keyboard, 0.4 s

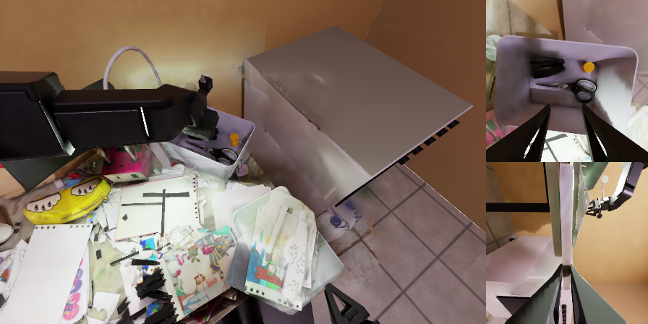R 206 547 -26, -51 4 86, -3 -100 4, 12. L -106 426 348, 9 93 36, 95 3 -31, 49. Base. Camera 565, 0 86 50, 100 -1 0

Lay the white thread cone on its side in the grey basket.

R> x12 L> a63 r14 s57 i11 q15 l7 z5
